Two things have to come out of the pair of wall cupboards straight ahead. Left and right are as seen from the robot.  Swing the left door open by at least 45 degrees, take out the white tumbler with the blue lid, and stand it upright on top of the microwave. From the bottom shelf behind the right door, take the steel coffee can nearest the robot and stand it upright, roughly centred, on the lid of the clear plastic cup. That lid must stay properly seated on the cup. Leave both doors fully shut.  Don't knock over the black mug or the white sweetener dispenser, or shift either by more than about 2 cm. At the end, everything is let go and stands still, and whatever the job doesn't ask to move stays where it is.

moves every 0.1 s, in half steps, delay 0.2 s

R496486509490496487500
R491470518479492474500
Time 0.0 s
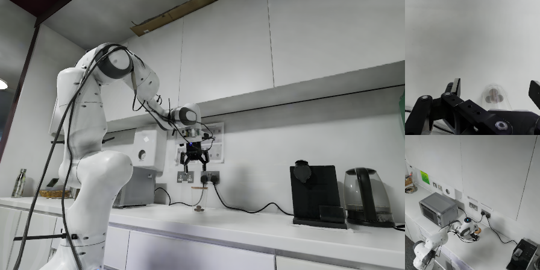C485 R488483496509598515405503533088e413406388

R487456528469490465500
R485448534465490459500
R488444536464492458500
R494442535462492457500
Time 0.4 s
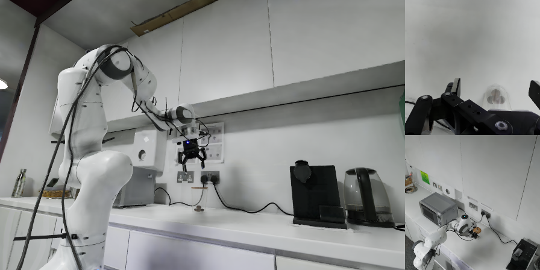C485 R487479498520598507405518527088e413406390

R495440536462492457500
R495436541462492457500
R492432544462492457500
R490430547464492458500
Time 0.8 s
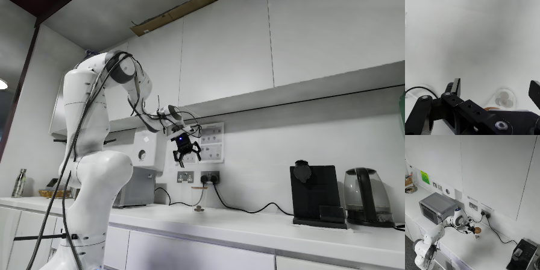C485 R484471502542591492411542515088e412406397

R489426549464492458500
R489424552464492458500
R487422555465492457500
R484422558465492457500
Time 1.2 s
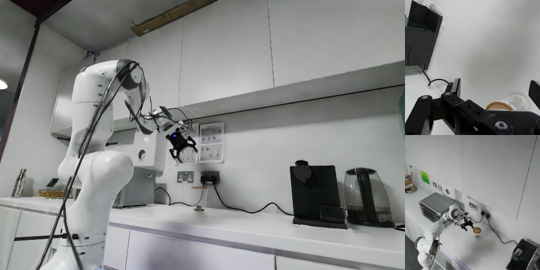C485 R482461508561576480422563499088e414406405

R479420562465492457500
R477418565465492459500
R473416567465492459500
R471414569463492460500
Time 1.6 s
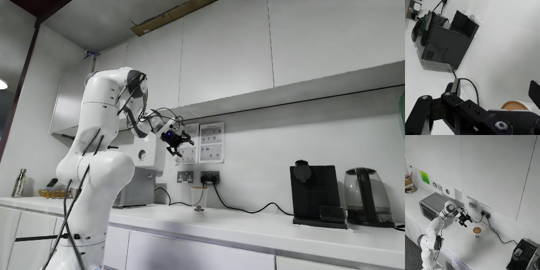C485 R479449515579555472439578483088e415408416

R470414570461492461500
R467416571461492461500
R464416573463492463500
R461416573463492463500
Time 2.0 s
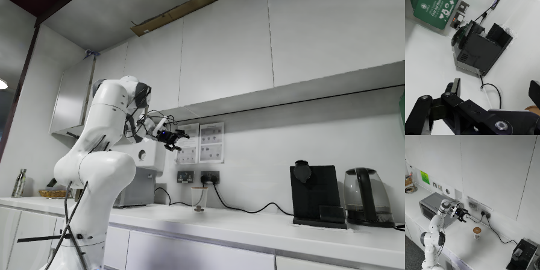C485 R474436524590530469460585465088e416411427

R457414575463492463500
R454414575463492463500
R450416577461492461500
R450416577461492461500
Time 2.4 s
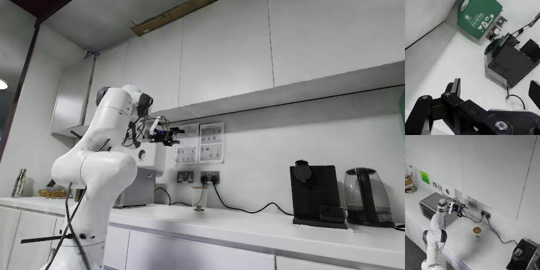C485 R468423534596504472482583448088e415416437

R446416579463494460500
R443416580463494460500
R439418582464494458500
R437420585463494460500
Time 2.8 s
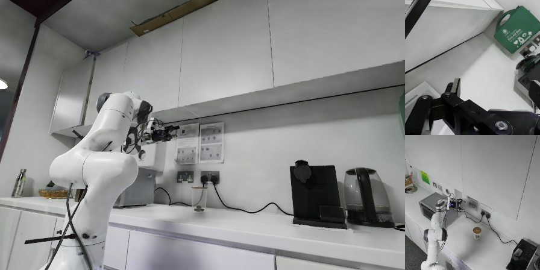C485 R460410546596478481503574432088e413420444

R435420591463492460500
R435420594463490460500
R432422594463490460500
R430424595464490458500
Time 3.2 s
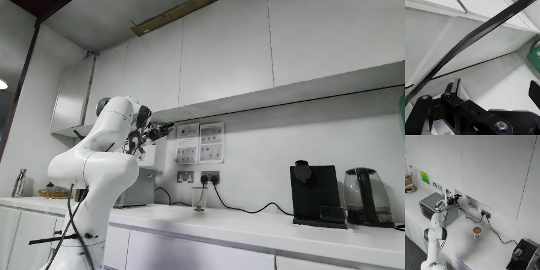C485 R450398558589455491521558421088e411423448

R434434588466492462500
R436442582469494465500
R439448579471494466500
R437450578471494466500
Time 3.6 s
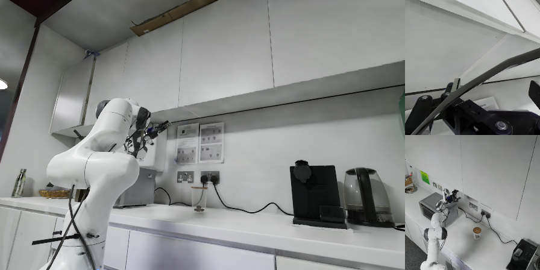C485 R440387571578438506536537415088e410424450

R442456571473494470500
R436448577472494467500
R428438586469492462500
R443424570475494469500
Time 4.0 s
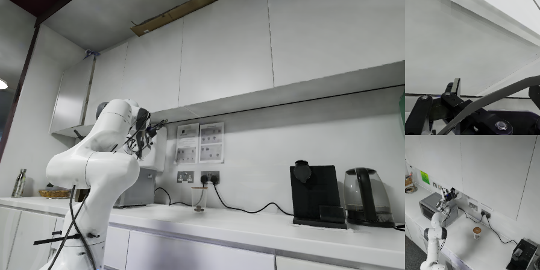C485 R431380581566427519545518413088e410425451

R464416545484498481500
R481438526493502490500
R487462518495502494500
R488488516496502495500
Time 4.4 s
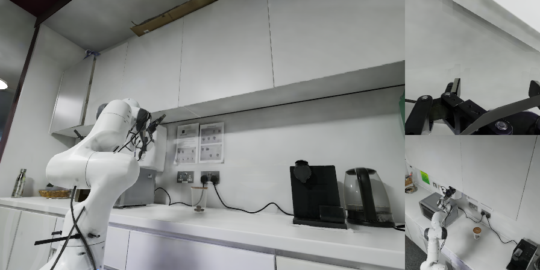C485 R424369589556422529550503413088e410426452

R490500517496502495500
R491502516
R492500514
R493498510
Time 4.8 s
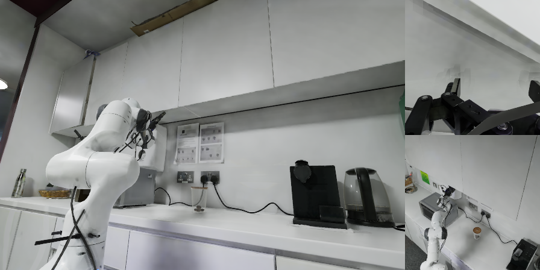C485 R424366590555422530549502413088e410427453

R496498505
hold
hold
hold
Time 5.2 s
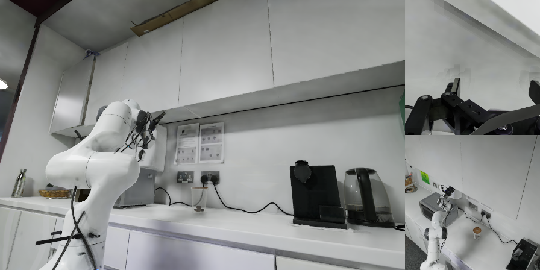C485 R423366591554421530549500413088e409428454

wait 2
R488500479
R477500460
R461500436500494500500
R449502415500492500500
R446502405500488500500
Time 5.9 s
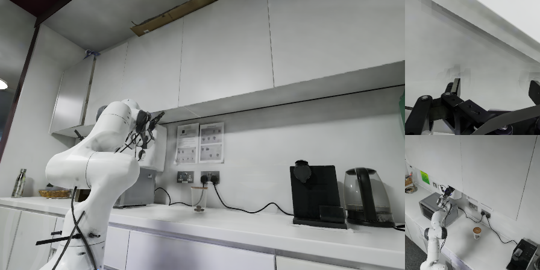C485 R421366590553421530549500413088e409427453

R445506399500486503500
R438504392502486501500
R434504391500484503500
R432506394500484503500
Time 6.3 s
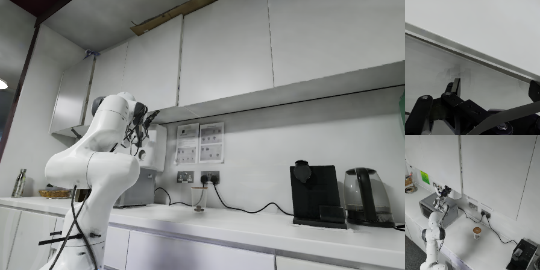C485 R412366582551421533553499415088e408420444

R432508397502484504500
R434512401501484506500
R432514407501484506500
R432514414501482506500
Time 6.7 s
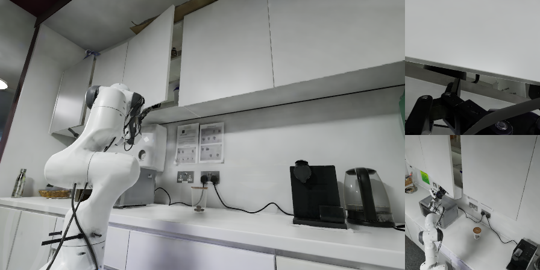C485 R400364572548420537559498419088e407415434

R432514417501482506500
R429514425501480506500
R426514432502478507500
R422512437502476507500
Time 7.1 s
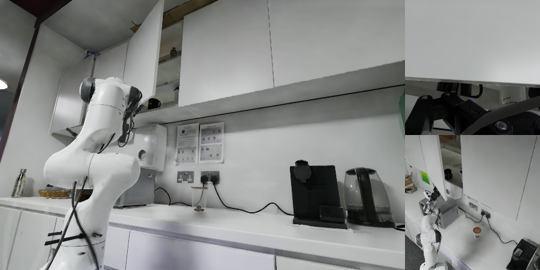C485 R387364563544420541565497424088e406411426

R414508441502476507500
R411506446502474507500
R408504449502474507500
R434504458502478507500
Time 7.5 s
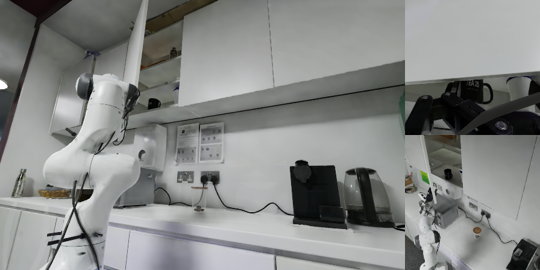C485 R375366558541421546572497431088e405410422

R445504467502480504500
R453504473502482504500
R453504480502482504500
R448504483500482503500
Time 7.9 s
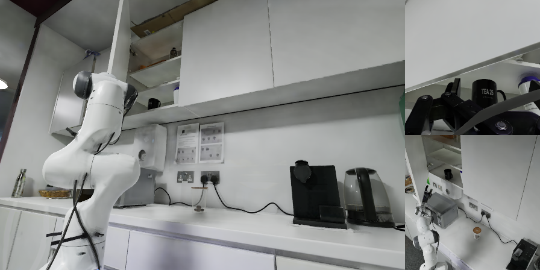C485 R363366554537421549579499438088e403410421

R444504488500482503500
R443502493500482503500
R458500496502484504500
R464500501503486502500
